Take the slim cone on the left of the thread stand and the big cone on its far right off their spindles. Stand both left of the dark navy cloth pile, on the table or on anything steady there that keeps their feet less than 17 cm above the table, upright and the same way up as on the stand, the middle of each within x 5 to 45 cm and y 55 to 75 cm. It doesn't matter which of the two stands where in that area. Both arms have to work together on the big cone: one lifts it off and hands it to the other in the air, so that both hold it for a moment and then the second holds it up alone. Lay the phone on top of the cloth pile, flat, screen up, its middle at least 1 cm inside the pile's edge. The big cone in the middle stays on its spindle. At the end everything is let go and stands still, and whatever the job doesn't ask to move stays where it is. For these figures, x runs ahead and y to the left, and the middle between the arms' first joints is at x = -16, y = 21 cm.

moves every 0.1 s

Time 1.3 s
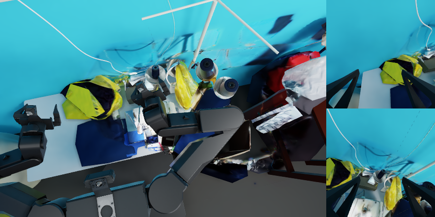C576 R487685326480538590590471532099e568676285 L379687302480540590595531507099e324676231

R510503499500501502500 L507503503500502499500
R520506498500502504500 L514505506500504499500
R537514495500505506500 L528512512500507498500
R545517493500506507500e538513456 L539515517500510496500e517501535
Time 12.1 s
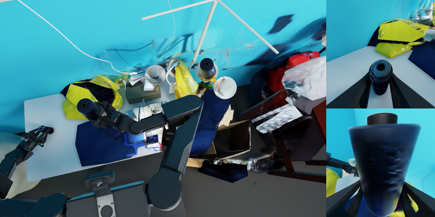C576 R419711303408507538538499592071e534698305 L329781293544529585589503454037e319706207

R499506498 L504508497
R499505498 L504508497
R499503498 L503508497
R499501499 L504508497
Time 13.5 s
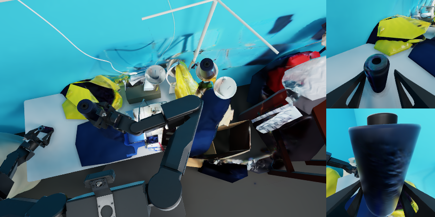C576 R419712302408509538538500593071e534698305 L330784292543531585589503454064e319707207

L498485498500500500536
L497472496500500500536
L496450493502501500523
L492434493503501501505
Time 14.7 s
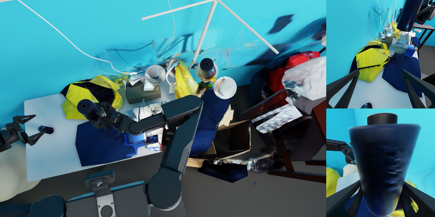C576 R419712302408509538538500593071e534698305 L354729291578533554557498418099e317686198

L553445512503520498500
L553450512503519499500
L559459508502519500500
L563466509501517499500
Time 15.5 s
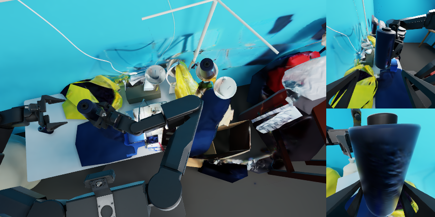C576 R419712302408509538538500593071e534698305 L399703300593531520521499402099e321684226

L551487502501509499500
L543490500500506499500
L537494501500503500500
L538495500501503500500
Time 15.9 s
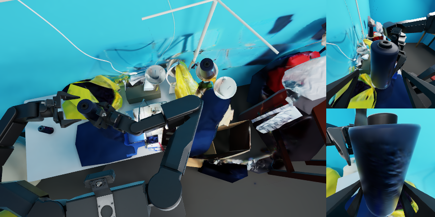C576 R419712302408509538538500593071e534698305 L415701302594530515516499401099e325685236

L537496500501503500500
L534497499501503500500
L520497498
L509498497
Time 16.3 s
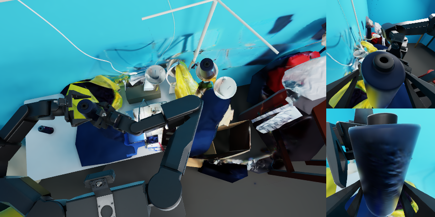C576 R419712302408509538538500593071e534698305 L425700302595530513514499401099e328685242

L501498499501501501460
L501498499501500501460
L501498500501500501460
L501498499501500500460
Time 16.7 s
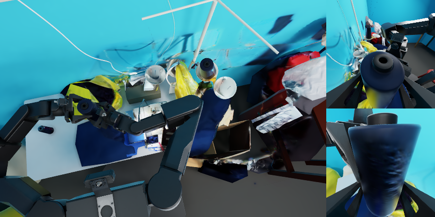C576 R419712302408509538538500593071e534698305 L425700302595530513514499401068e328685242

L501498499501500500460
L500499499501500500460
hold
hold
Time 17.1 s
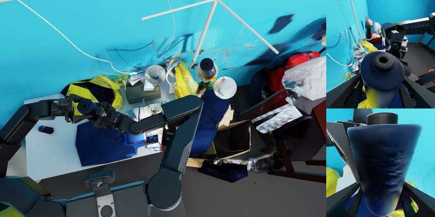C576 R419712303408509538538500593071e534698306 L425700302594530513514500401068e328685242

hold
hold
R500501499500500500530
R500501499500500500530
R500501499500500500527
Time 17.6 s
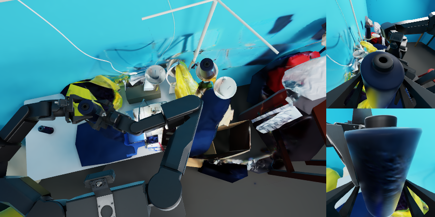C576 R419712302408508538538500593095e534698306 L426700301594530512513500401068e328685242

R501502500500500500507 L499499502
R501502500 L499499502
R501503500 L499499502
R501503500
R514502495 L488501505
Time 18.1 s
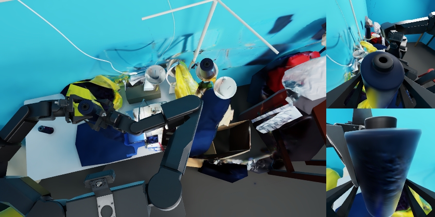C576 R419711302408508537538500593099e536698305 L425700301595530511512500401068e328685241

R527501489500499498500 L476502509
R546502481501495492500 L458508509499495500490
R556505476502491485500 L444513505499490500490
R556503478504488480500 L441521487499486500490
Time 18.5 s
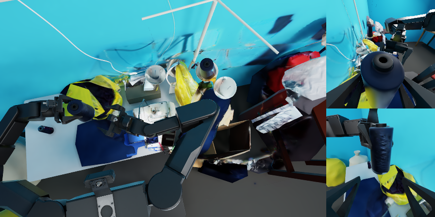C576 R435715294406522527527495596099e552692297 L411703302594530517518500402068e324685233

R550498483506487479500 L447525475499485500490
R545502485505487478500 L454525461499487500490
R545504486505487478500 L458523458500488500490
R545503488505487478500 L458523459500487500490
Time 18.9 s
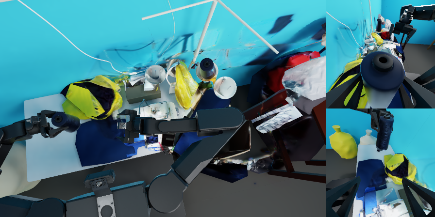C576 R451717285413548509502485599099e568678285 L393712291590530533535500406068e317686210

R545503491505488478500 L456523461499486500490
R544504494506488478500 L457524461499487501490
R543504493505488478500 L457526462499487501490
R542504492505488478500 L458529463500487500490
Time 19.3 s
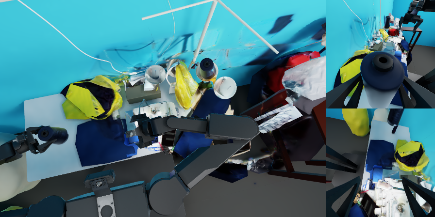C576 R471722277437577494471484594099e576670274 L373722276580528552554503416068e318679186

R542504492505488478500 L459534463499488501490
R541508491506487479500 L461540464499489501490
R539511492507486480500 L461542467501489501490
R536516491508484481500 L465550472503490501490
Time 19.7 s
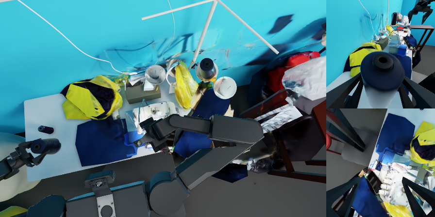C576 R488727272466594490447490584099e578666271 L359736264572525565565508424068e320673177

R534518490509483482500 L468555476505492503490
R531524490510481483500 L477552481502494502490
R527528489510479484500 L484548486501496501490
R522534489510478485500 L494542493
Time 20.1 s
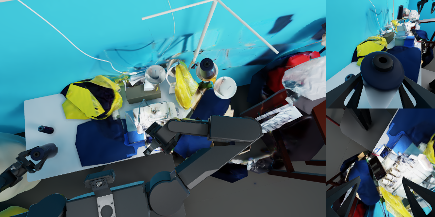C576 R500736272491600503425491566099e576667274 L349753258565522572571516431068e319676182

R519541487510476487500 L497540495499500500490
R516544486509476489500 L499537496
R514545487509476490500 L499537496
R512542487508477491500 L501530496
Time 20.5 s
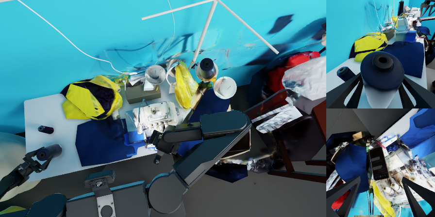C576 R506751272502598521409493540099e571676282 L348764258565521573571517432068e317683189

R511539487507479492500 L501524497
R509530488505484494500 L500518497
R507523488502489495500 L500517497
R504511493501494497500 L502513496
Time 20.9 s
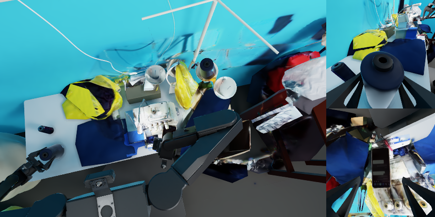C576 R510764270505594533402499518099e567688287 L348771258565522573571516431068e317687193

R501505494498498499500 L502508497
R500501498 L502504497
L501504497
L501504497
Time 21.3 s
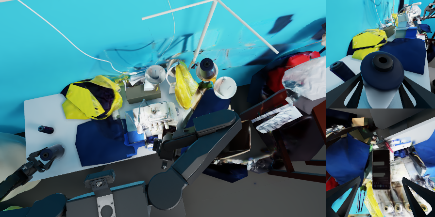C576 R510765269505594532401499517099e567689287 L348771257565522572571516431068e317688193

L502504497
L502503498
L502503498
L502503498
L502502499
L501502499
L501502499
L501502499
L501502499
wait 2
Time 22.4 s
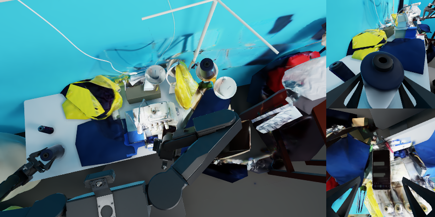C576 R510765269505595532401500517099e566689287 L348771257566522572571516431068e317688193

R501510504502500499495 L501501499500500500533
R502520509504500499495 L501501499500500500533
R504531510503501498500 L501501500500500500529
R505535515504502498500 L498497502501499500510
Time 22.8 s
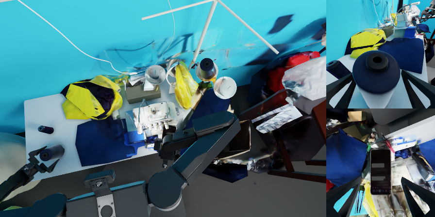C576 R510772272504592538401498515094e566694287 L349773256566522572570515431099e317688193

R505533514502502498500e500524496 L492489496
R505530512501502498500e501521495 L486481490
R502524514502503499500 L478468482
R503520514501503499500 L473456480501499502500
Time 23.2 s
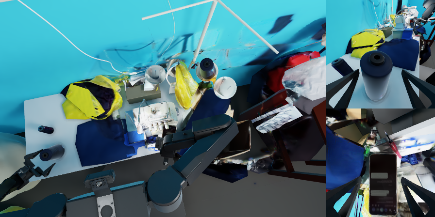C576 R512783275506592538401500516094e567701286 L345767250567524571570512430099e317683189

R500514513 L477448485502499502500
R501510509 L482446492504498502500
R500508508 L490454496504499502500
R500509507 L493463498503500501500
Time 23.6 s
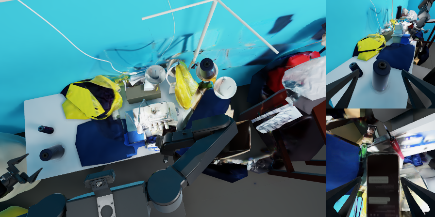C576 R512787277506592539401500516094e566703286 L340751246566524571571513430099e320671177

R500506506e500506498 L496477501
R500503504e501505498 L497487503503500501500
R499501504 L499493502
R500500506 L498493502
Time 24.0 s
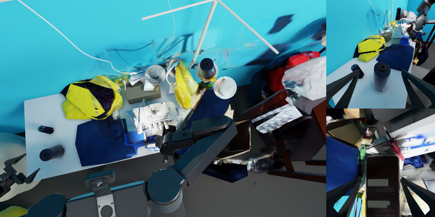C576 R512788277506592538401500516094e566704285 L339748246566523571570513430099e321669175

R500500506501501499460 L498493502
R500500506501501499460 L498494501
R500501504501500500460 L499496500
R500501504501500500460
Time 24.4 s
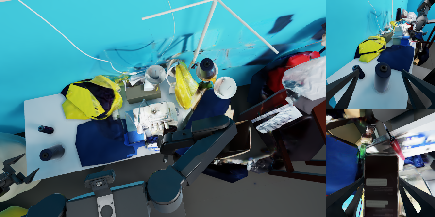C576 R512788277506592538401500517076e566704285 L339747246566523572570515431099e321669175

R500500503501500500460
R501500503501501500460
R501500503
R501501503
R501501503
R501500503
R501500503
R501500503
R501501503
R501501502
R501493502
R500485501
